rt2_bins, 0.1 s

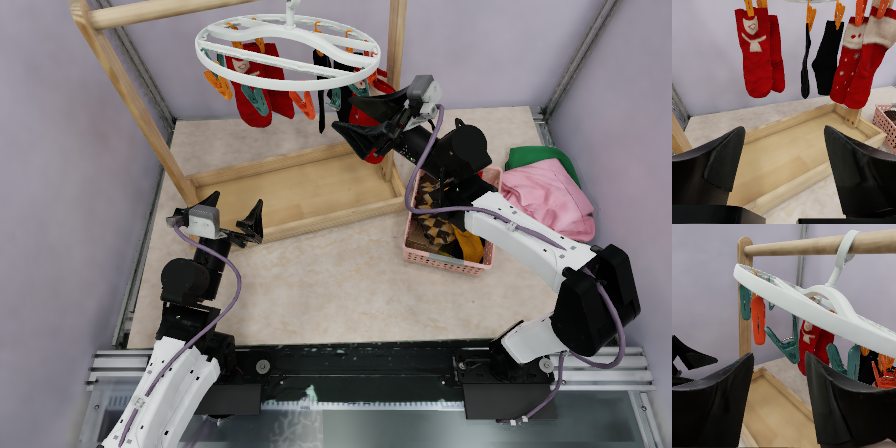R 342 17 438, 43 81 40, 87 -48 5, 55. L 267 240 285, 95 -23 23, -23 -97 0, 87. Camera -158 16 955, 48 4 -88, 0 -100 -4

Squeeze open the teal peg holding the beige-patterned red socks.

0 130 132 129 128 128 128 91 128 128 128 128 128 128 0
